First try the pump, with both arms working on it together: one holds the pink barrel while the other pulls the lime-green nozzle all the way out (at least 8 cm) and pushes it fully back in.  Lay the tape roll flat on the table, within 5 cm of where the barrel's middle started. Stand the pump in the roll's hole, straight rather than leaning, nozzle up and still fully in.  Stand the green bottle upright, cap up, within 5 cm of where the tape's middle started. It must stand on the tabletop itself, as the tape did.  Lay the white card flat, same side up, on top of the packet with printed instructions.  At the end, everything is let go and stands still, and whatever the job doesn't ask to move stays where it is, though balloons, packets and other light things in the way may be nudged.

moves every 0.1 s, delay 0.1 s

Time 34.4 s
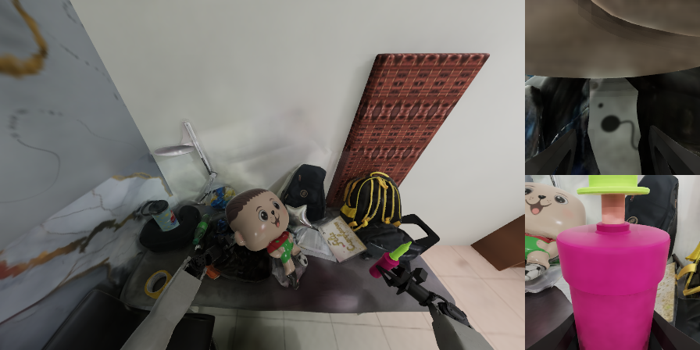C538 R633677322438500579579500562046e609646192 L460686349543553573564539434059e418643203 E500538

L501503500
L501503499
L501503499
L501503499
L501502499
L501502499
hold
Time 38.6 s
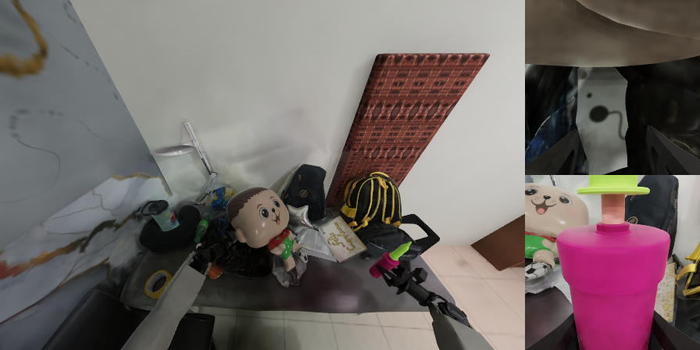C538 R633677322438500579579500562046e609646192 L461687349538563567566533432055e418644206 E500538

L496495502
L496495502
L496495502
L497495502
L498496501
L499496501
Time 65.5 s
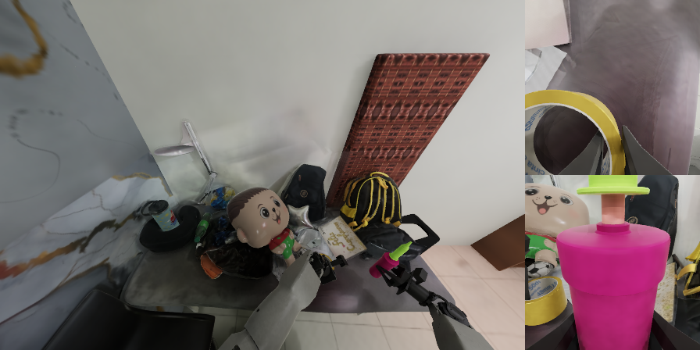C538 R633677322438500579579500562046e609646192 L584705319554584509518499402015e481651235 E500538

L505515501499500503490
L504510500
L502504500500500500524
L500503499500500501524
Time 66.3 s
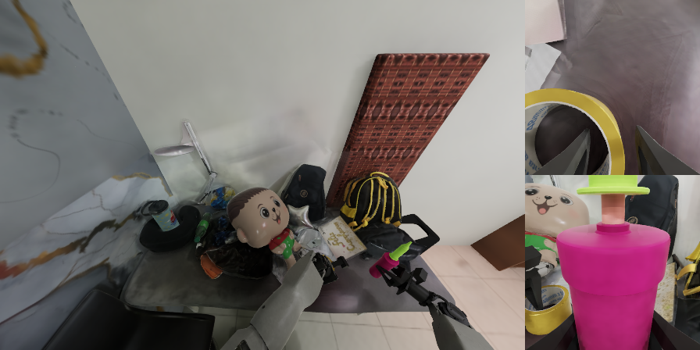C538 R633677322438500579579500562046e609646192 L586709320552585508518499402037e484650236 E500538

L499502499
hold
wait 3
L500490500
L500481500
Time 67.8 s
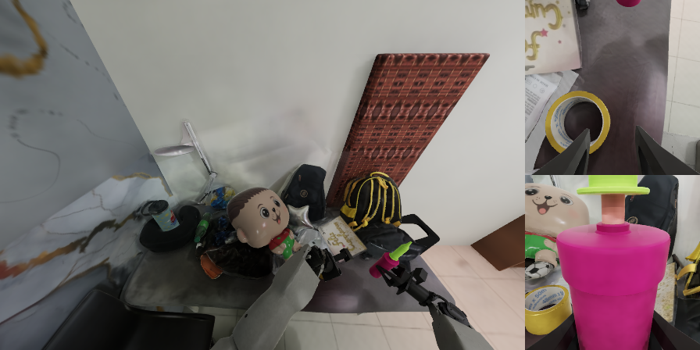C538 R633677322438500579579500562046e609646192 L577677313564576511518499402037e469653229 E500538

L431492484e455503463
L430499483
L428501481
L423501483
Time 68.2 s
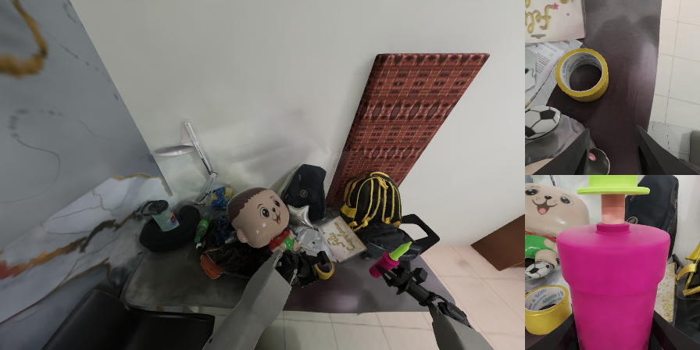C538 R633677322438500579579500562046e609646192 L551674308566575512519499402037e451653217 E500538

L421501487e450490465
L425503485500500501500e455488462
L428503486500496500500
L428502486499493499500
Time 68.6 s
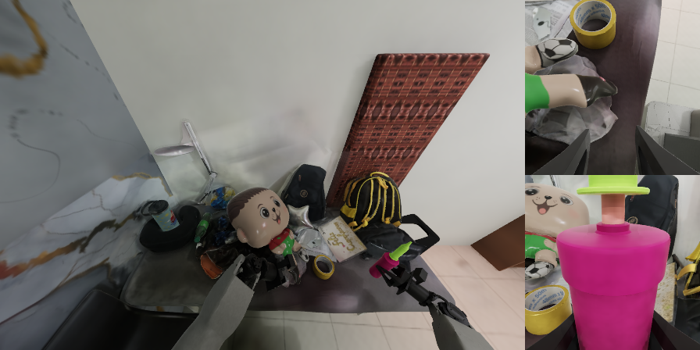C538 R633677322438500579579500562046e609646192 L521673305565574514522500402037e434649203 E500538

L424503492500487499500
L422504497501484500500
R490498500 L426503497501482499500
R480497501500501500490 L429502498502481498500
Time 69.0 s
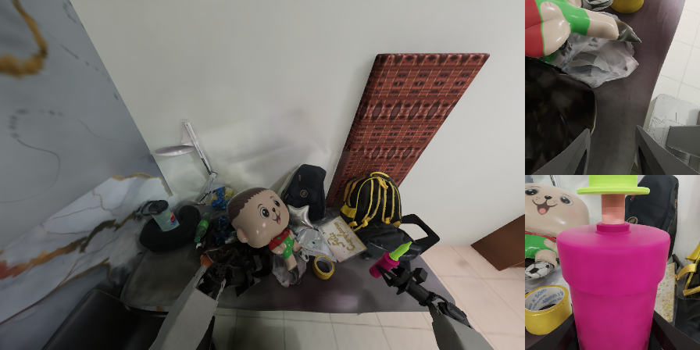C538 R632677322439500579579500561046e608647191 L490673306561573530542502409037e425644187 E500538

R464496500500502500490 L427503499502480497500
R453497499500503501490 L429503500501480497500
R447497498500503501490 L436504502501481497500
R447497498499503501490 L439504506502481497500
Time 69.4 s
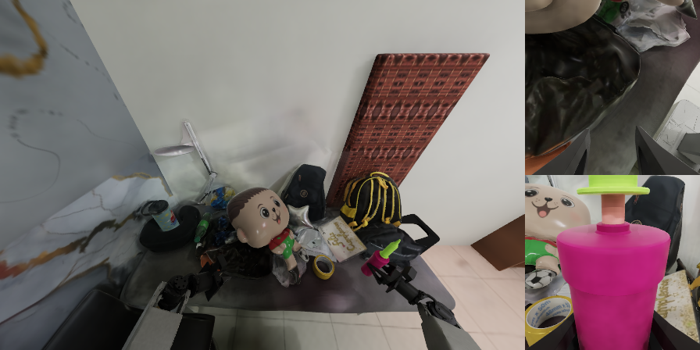C538 R617675323442500582582499558046e600648186 L459673308551570549566504425037e428641174 E500538

R450495499499503500490 L442505516502479497500
R452494499500504500490 L445507525502478497500
R453494500500504501490 L452508535503477497507
R453495500500503501490 L459507542503478496507
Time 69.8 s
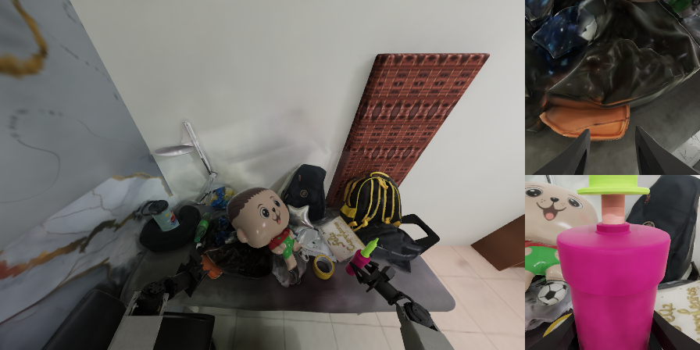C538 R601674323446501584584499554046e589649181 L438676315538568563584505445038e435643174 E500538

R456498504500502500490 L462507547504477496509e527519539
R461500508500503500490 L460508551504476496505e528518546
R470505516 L459508550504477496507
R475507521e495504514 L461507550504478496505
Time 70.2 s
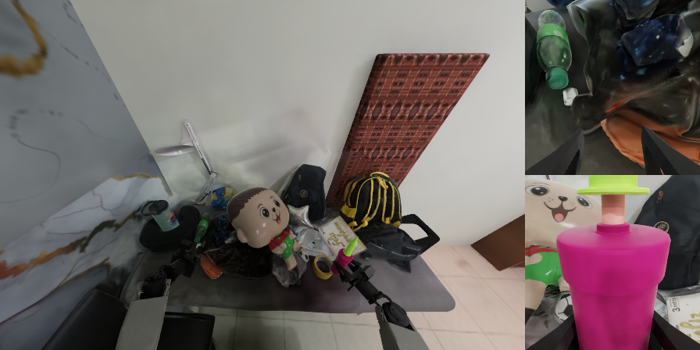C538 R585675325449502586586500551046e579649178 L421681332517563575597503476048e446650188 E500538

R484506522e503504516 L471505542503482497505
R491506518 L478504534502485497500
R499503510 L489500519502492498500
R499500504 L497498507
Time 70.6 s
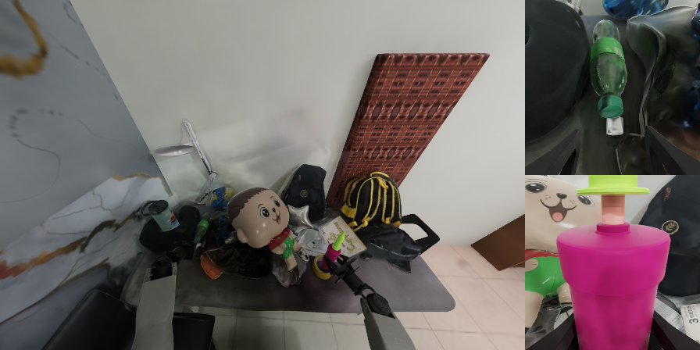C538 R578678332450502586586501550046e577651183 L408683348498560580600501501053e455654204 E500538

hold
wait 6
R501506501
R501512502
R501521503
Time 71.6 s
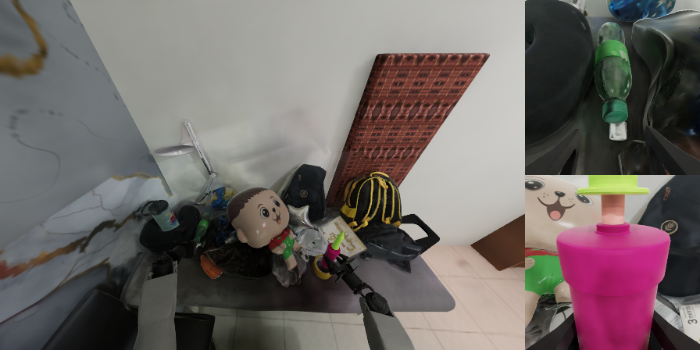C538 R578679333450501586586500550046e577651185 L409683348499560580600501501053e456654206 E500538

R501528502
R500530502
R500527501
R500522501e507501508
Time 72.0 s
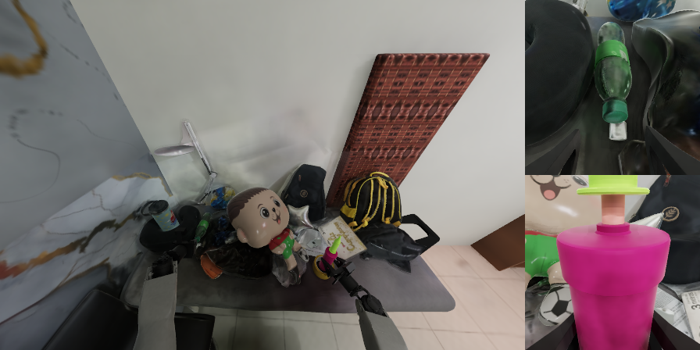C538 R578690333450501587587500550046e577652188 L409683348499560580600501501053e456654206 E500538

R501518501e508500506
R502512501
R504507502
R503503502
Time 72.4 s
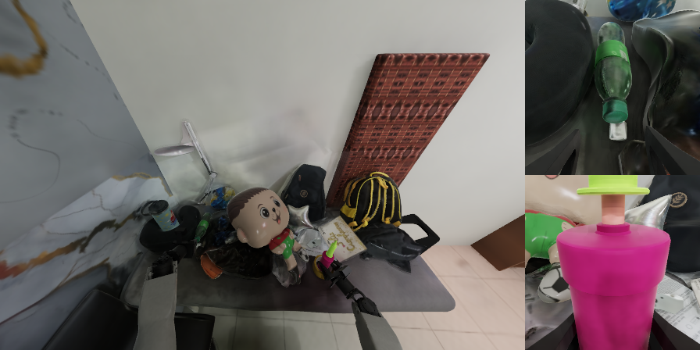C538 R577696333449502586586500551046e579652190 L409683348499560580600501501053e456654206 E500538

R503500502
R503500501
R502500501
R502500501
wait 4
R501500500500500500531
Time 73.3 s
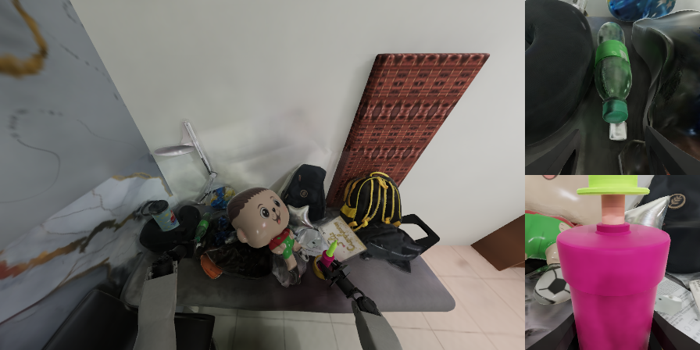C538 R578696333449501586586500551046e579652190 L409683348499560580600501501053e456654206 E500538

R500499500500500500531
R500499500500500500523
R500499499500500500505
hold
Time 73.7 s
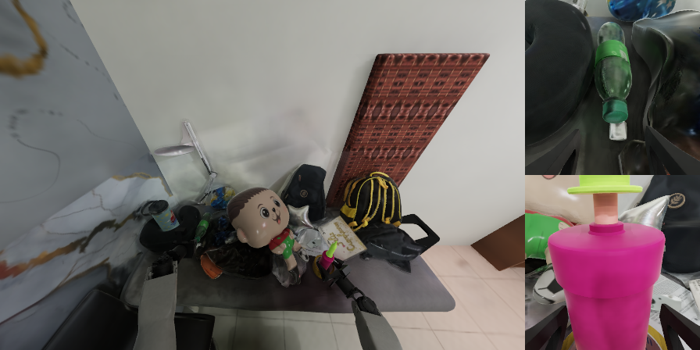C538 R578696334449501586586500551075e579652190 L409683348499560580600501501053e456654206 E500538

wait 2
R504498492
R509497484
R517494471
R521491461
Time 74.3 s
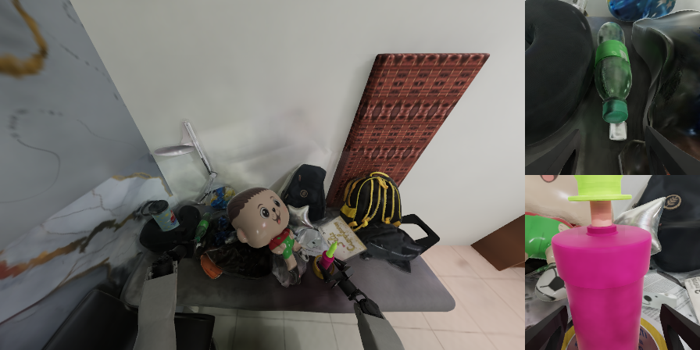C538 R581695329450501586586500550075e580651185 L409683348499560580600501501053e456654206 E500538

R525482453
R527475449
R522475455
R517480463
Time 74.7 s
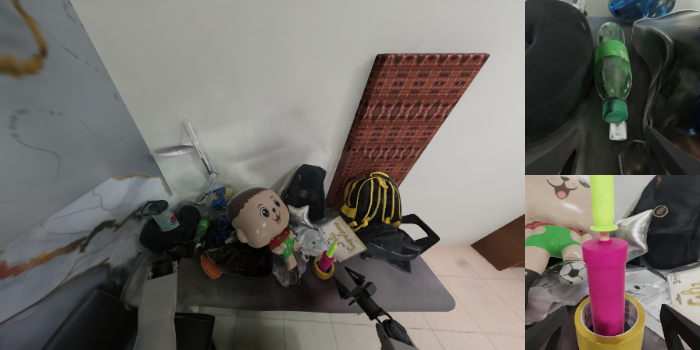C538 R593686311450501587587499550075e584646172 L409683348499560580600501501053e456654206 E500538

R507490479
R500495493
R498499500
R498499501
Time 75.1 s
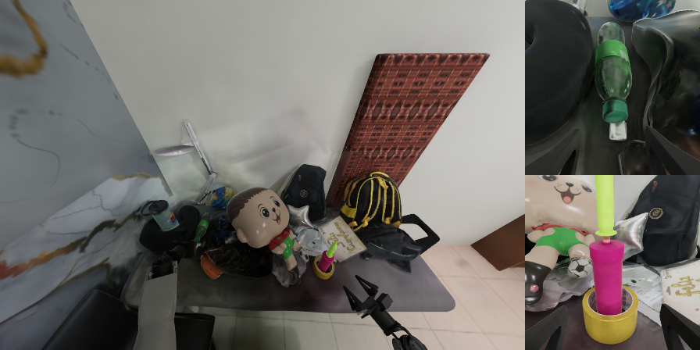C538 R595684306450502587587500550075e585643165 L409683348499560580600501501053e456654206 E500538

R498499501
R498499500
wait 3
L500507504
L501514509
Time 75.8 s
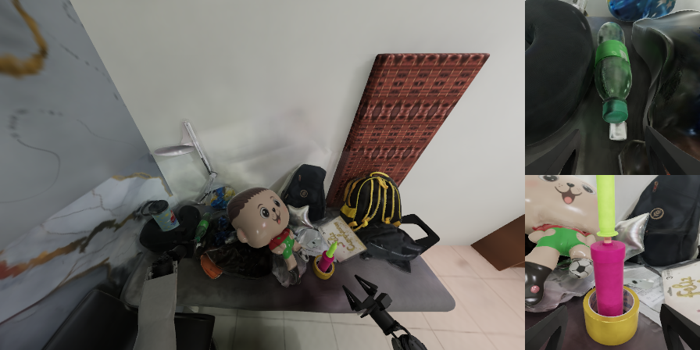C538 R595684306450501587587500550075e585643165 L408684348499560580600500501053e456654207 E500538

L502523515499499500500
L504525521499498500500
L505521524
L504517524
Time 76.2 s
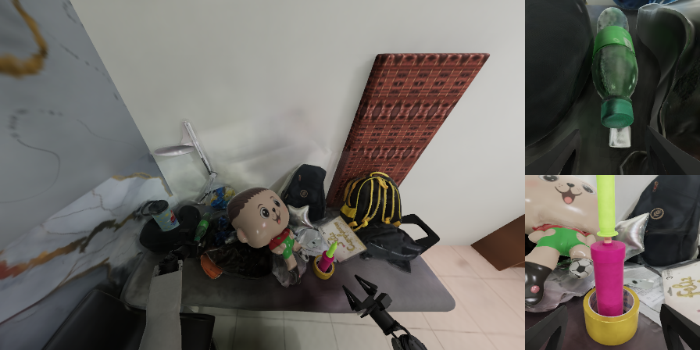C538 R595684306450501587587500550075e585643165 L409695353498561579600500503053e457654212 E500538

L501510520
L499506516
L501503509500500500463
L502501504500500500463
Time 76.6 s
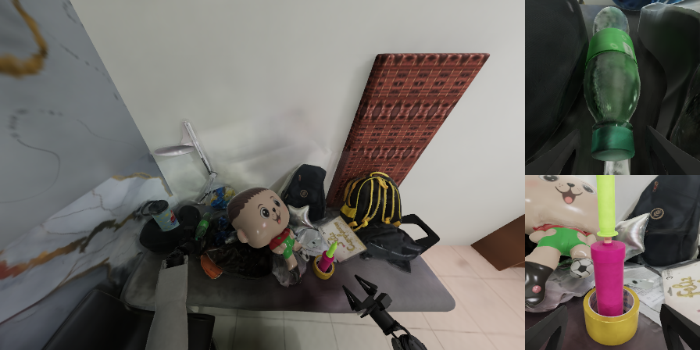C538 R595684306450501587587500550075e585643165 L409698359498561579600500503040e457654218 E500538

L501499502500500500477
L500499501500500500487
L500499500500500500487
L500499500500500500487
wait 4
L500490500
L500480500499500501490
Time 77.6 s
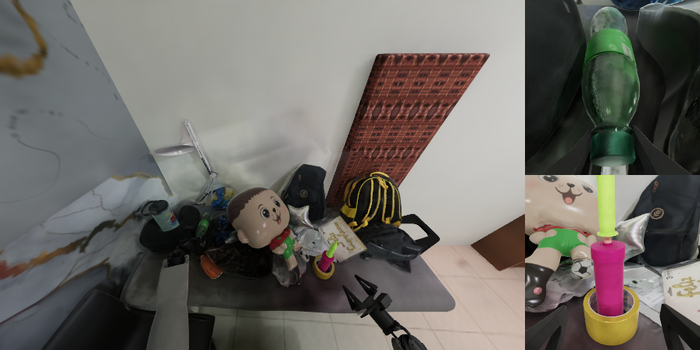C538 R595684306450501587587500550075e585643165 L410698360498561579600500503030e457654218 E500538

L500466498498501504490
L500457497497502506490
L499453493493504511490
L497453489490505516490
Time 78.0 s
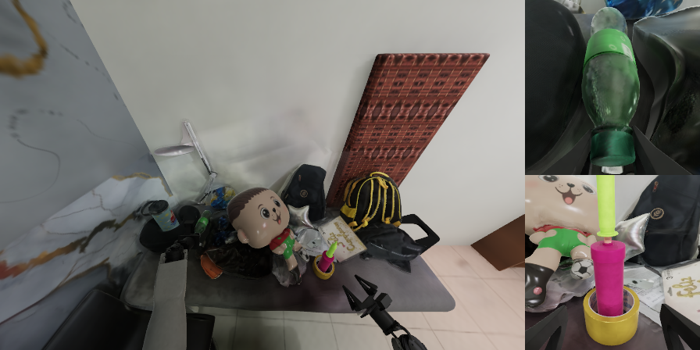C538 R595684306450501587587500550075e585643165 L411685358495566575600507501030e452654216 E500538

L496456488488507519490
L495461487486508519490
L493465487484510521490
L496466487483510522490
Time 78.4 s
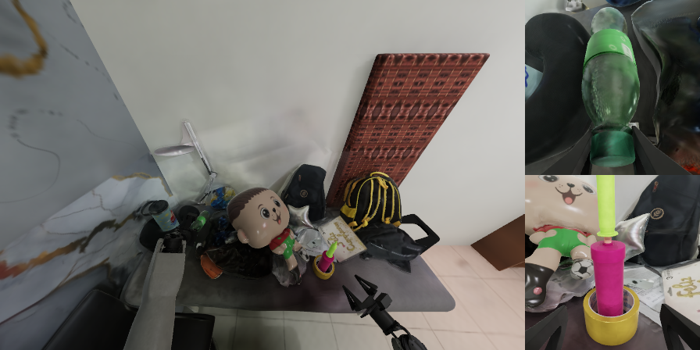C538 R595684306450501587587500550075e585643165 L407672352483577562594531487030e443652216 E500538

L505465490482514522490e503498522
L504462490480515523490e479493519
L498460489478517525490e454486518
L496459490478520526490e438479519
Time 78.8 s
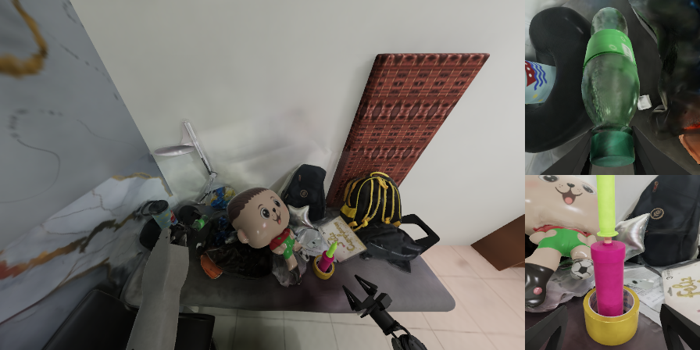C538 R595684306450501587587500550075e585643165 L413666349478585548583542464030e439651221 E500538

L489458494480520525490e438476520
L487462495481520524490e448477522
L491467498481521520490e459478524
L494471502484520516490
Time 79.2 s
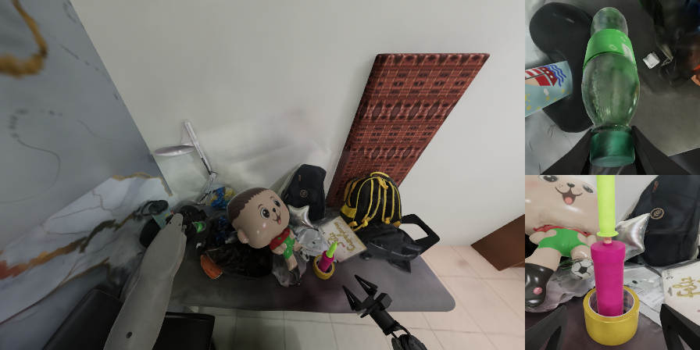C538 R595684306450501587587500550075e585643165 L411655345465588531554547430030e422644227 E500538

L494476504486519513490
L496480503486519512490
L494482502485519510490
L490480500482523512490e397404527
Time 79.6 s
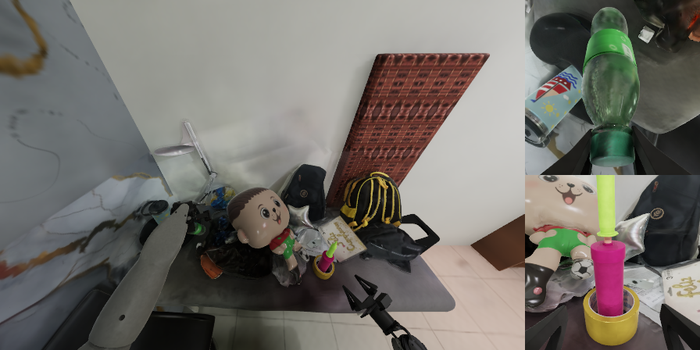C538 R595684306450501587587500550075e585643165 L413649347462589526532540414030e409635234 E500538

L483479497477528513490e406404528
L478479495474532513490e417407527
L469480489471536513490e424409520
L461481485469538513490e432413512
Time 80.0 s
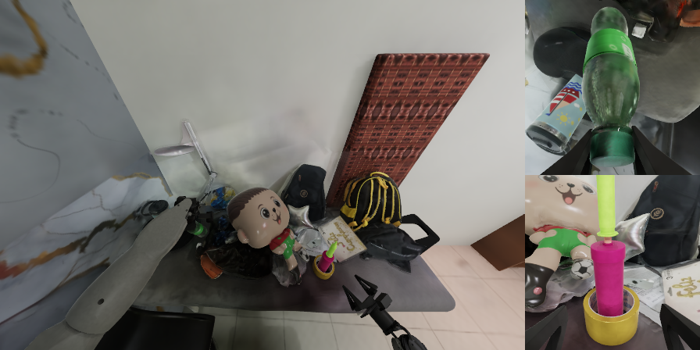C538 R595684306450501587587500550075e585643165 L414647347462589523514530406030e394623238 E500538

L454482476472535511490e436415499
L449482469475532509490e440418487
L444484453480525506490e438412467
L442486439484519505490e438402453
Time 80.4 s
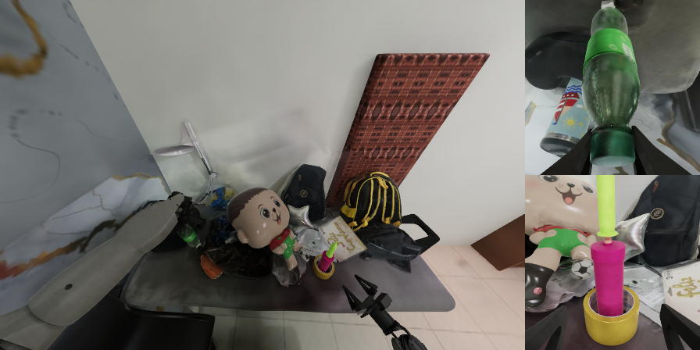C538 R595684306450501587587500550075e585643165 L405644342460591514483508402030e379604237 E500538

L442489427488514503490e439387442
L442492416490511503490e441367437
L443501411491508502490e449356440
L446505411492507502490e457352447
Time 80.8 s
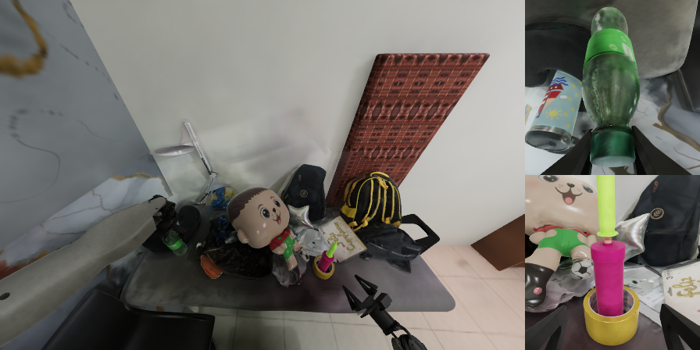C538 R595684306450501587587500550075e585643165 L396643332460591513475503403030e368587229 E500538

L452504419494505502490e466363455
L454513426495503502490e474383462
L458526431495502502490e481403469
L466534441496501502490e487428477
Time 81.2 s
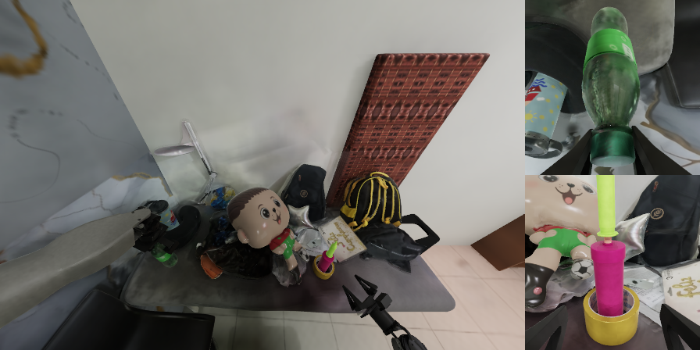C538 R595684306450501587587500550075e585643165 L389645322460591513471501404030e362571222 E500538

L474537453496501502490e493455485
L482523469497500502490e497474492
L492507487
L500498501
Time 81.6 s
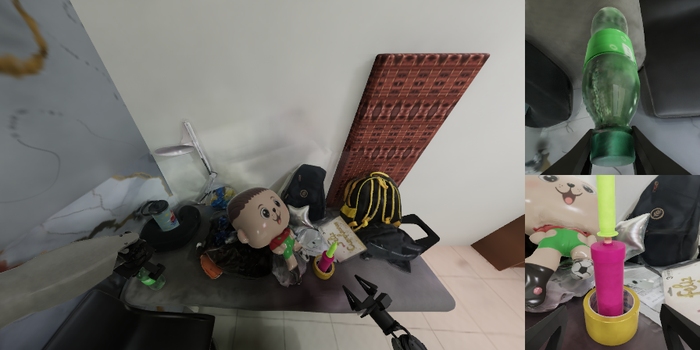C538 R595684306450501587587500550075e585643165 L381656307459591508471496404030e359557217 E500538

L501497503
hold
hold
L500503501
L500507500
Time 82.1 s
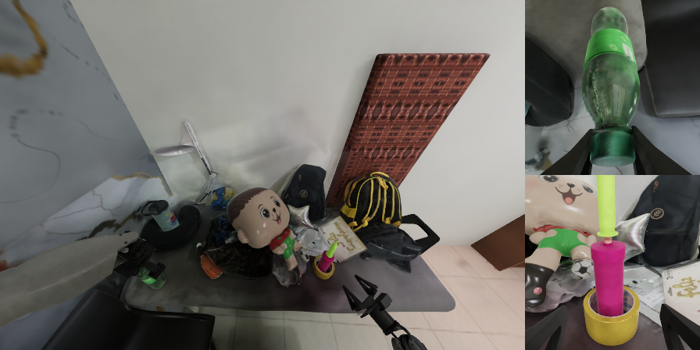C538 R595684306450501587587500550075e585643165 L381655307459591509471496405030e359557217 E500538

L501513500
L500515500
L501514499
L501511498
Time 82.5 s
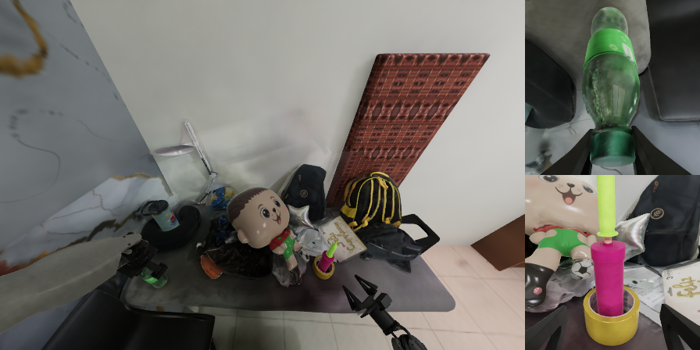C538 R595684306450501587587500550075e585643165 L382660308459591510470497405030e359561217 E500538

L500505499
hold
hold
hold
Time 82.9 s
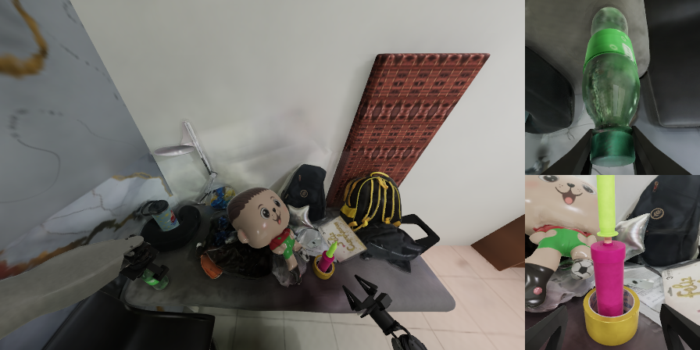C538 R595684306450501587587500550075e585643165 L382661308459591510470497405030e360562217 E500538

L499500500500500500533
L500500500500500500533
L500499499500500500525
L500499499500500500506
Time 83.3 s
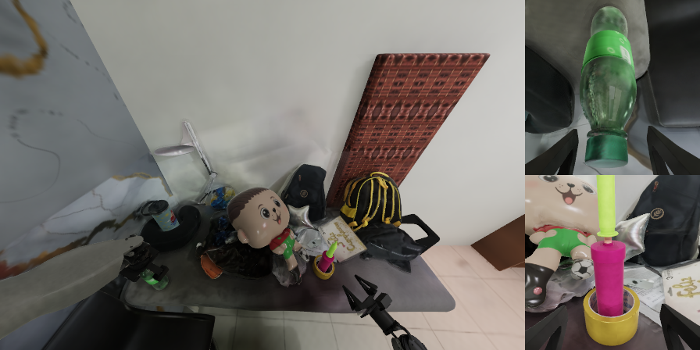C538 R595684306450501587587500550075e585643165 L382661308459591510470497405059e360562217 E500538

hold
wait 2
L504491499
L508482498
L513470497
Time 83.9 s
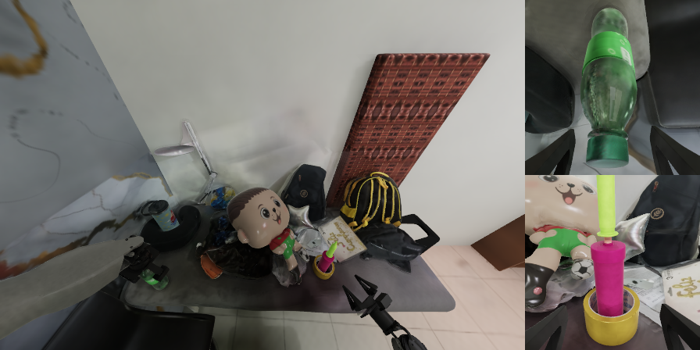C538 R595684306450501587587500550075e585643165 L383661307459591510470497405061e359561217 E500538

L513461497
L511463499
L509471499
L505484499
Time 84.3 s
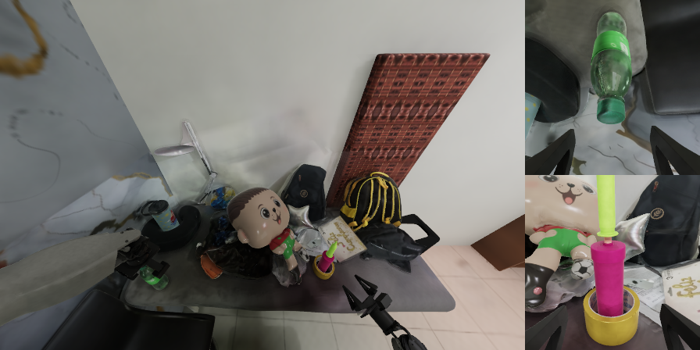C538 R595684306450501587587500550075e585643165 L389647307459591511470498405061e359554217 E500538

L502494499
L500498500
hold
L500498500
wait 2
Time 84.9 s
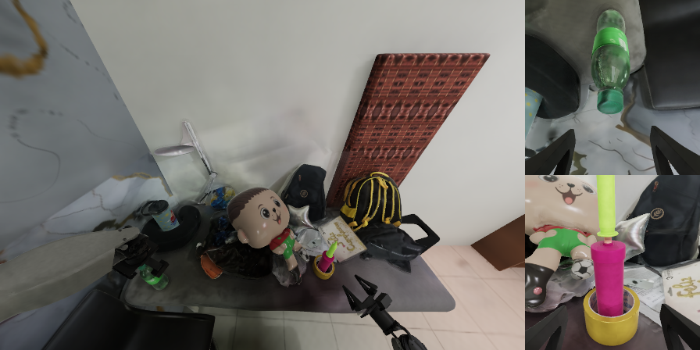C538 R595684306450501587587500550075e585643165 L389646306459591510470497405061e359552217 E500538

hold
hold
hold
hold
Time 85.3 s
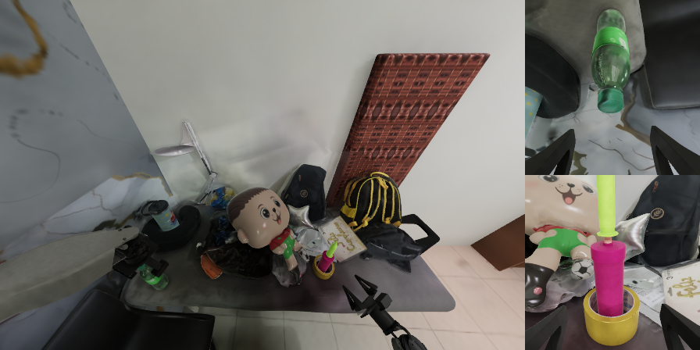C538 R595684306450501587587500550075e585643165 L389646306459590510470497405061e359552217 E500538

hold
hold
hold
hold
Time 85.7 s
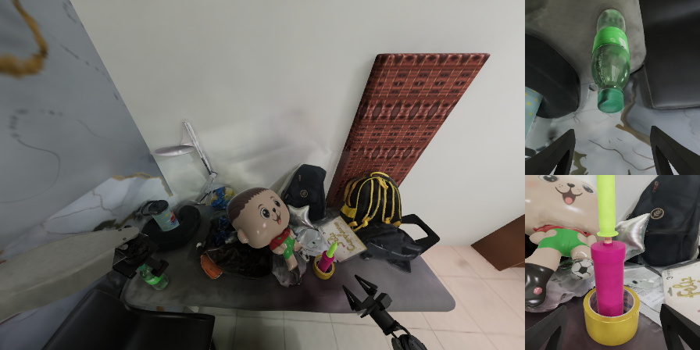C538 R595684306450501587587500550075e585643165 L389646306459590510470497405061e359552217 E500538

hold
hold
hold
hold
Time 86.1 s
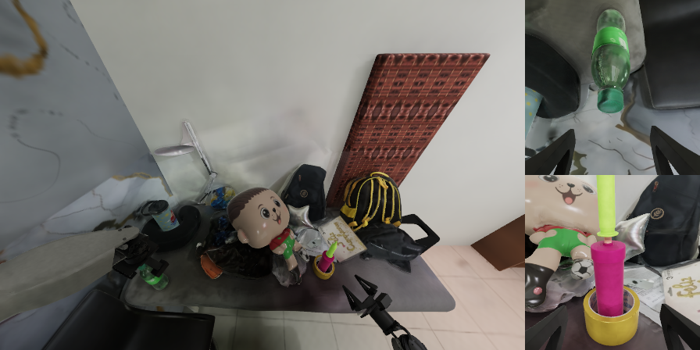C538 R595684306450501587587500550075e585643165 L389646306459590510470497405061e359552217 E500538

done
